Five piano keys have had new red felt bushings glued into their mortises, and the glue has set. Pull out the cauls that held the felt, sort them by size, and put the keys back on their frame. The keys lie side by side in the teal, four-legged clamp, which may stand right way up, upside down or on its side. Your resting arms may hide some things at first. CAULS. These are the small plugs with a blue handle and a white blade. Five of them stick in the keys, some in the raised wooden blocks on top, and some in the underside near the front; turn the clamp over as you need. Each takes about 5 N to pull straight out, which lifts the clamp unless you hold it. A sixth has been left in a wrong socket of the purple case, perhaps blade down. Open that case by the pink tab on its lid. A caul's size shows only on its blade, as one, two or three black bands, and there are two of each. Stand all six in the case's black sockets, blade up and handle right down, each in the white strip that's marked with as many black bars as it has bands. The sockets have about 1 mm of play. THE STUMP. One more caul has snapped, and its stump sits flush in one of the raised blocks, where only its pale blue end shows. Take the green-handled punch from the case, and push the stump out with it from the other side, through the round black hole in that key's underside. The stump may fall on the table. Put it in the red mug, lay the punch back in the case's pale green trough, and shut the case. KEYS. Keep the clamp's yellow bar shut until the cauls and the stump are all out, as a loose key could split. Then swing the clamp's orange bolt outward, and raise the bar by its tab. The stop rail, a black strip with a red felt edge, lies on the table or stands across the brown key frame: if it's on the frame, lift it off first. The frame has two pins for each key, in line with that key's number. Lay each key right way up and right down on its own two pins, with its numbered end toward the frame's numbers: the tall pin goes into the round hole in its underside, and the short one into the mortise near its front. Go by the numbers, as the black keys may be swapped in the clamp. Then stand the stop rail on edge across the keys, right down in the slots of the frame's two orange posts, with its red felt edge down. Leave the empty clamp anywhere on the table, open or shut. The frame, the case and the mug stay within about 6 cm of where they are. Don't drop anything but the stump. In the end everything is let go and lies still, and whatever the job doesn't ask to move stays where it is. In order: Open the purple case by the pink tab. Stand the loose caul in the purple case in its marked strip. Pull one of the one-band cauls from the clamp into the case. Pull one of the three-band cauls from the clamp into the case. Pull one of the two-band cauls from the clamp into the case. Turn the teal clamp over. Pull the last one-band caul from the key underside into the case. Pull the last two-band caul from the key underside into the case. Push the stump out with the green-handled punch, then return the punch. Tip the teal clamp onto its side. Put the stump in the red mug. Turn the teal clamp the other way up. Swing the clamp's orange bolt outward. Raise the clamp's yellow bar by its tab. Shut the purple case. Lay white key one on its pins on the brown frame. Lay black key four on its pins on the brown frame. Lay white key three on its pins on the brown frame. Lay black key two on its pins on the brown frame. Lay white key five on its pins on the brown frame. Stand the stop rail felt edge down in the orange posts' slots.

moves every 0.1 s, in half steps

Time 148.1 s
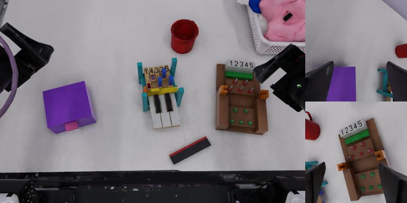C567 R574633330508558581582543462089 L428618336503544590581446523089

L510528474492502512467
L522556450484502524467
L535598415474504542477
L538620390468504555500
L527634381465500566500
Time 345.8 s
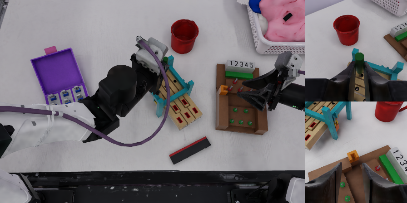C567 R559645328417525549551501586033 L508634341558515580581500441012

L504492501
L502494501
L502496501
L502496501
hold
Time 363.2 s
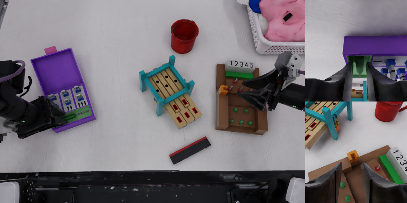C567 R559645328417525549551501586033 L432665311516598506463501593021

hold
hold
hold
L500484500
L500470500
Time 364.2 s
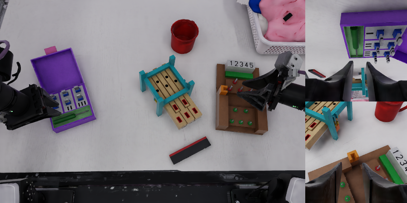C567 R559645328417525549551501586033 L431650313516598509464498593023

L537388489527530515515
L560414489547550525511
L571432499563560534500
L572456512572564537500
L567478521578564539500
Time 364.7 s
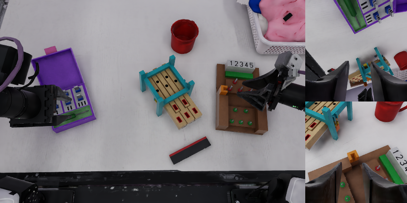C567 R559645328417525549551501586033 L446637308510594532503468595035

L564488530580562540500
L567482542587562538500
L572472550592562535500
L578464554596564534500
L581456555597564532500
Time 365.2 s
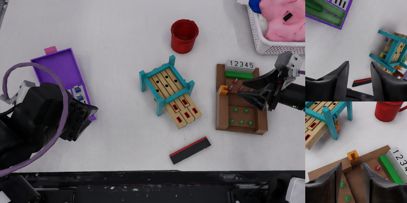C567 R559645328417525549551501586033 L460642308514576564553440560035

L586450552598566528500
L589442551599566527500
L595436546599568525500
L600428542602572523500
L606426537600574523500
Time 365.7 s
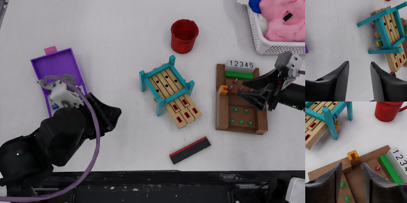C567 R559645328417525549551501586033 L473644311535547581581442499035

L610424530600578521500
L616418524599582518500
L621422517600586515500
L620426512603588513500
L606432510594580508500
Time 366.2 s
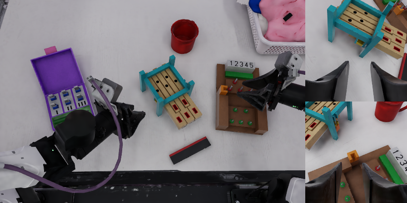C567 R559645328417525549551501586033 L491648313566528569575474439035

L590432507587570502500
L565416506568548490500
L548410507552532483500
L534408511538518478500
L525418514527510479500
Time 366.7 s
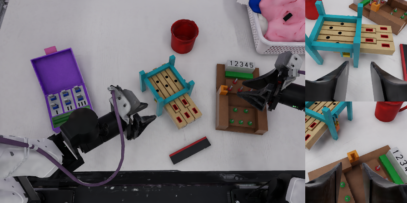C567 R559645328417525549551501586033 L498647312581517556557494418035

L521430515521504481500
L518438516518502483500
L516440516516502484500
L513450512513502485500
L508468509507500492500
